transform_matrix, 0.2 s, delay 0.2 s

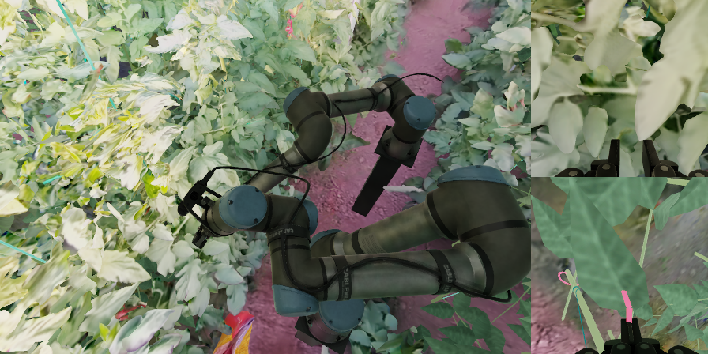R 657 63 395, 18 -49 -85, 80 -44 42, 1. L 398 394 939, 47 -2 -88, -2 -100 2, 22. Camera 113 588 1715, 24 -44 -86, -88 -48 0
right matrix: 0.577 0.796 0.182 0.657 0.755 -0.435 -0.491 0.063 -0.312 0.420 -0.852 0.395; gripper: 0.001
left matrix: 0.880 -0.020 0.474 0.398 -0.009 -1.000 -0.025 0.394 0.474 0.017 -0.880 0.939; gripper: 0.022

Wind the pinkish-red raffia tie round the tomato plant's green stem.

right matrix: 0.406 0.914 0.004 0.683 0.682 -0.300 -0.667 -0.028 -0.609 0.274 -0.745 0.395; gripper: 0.000
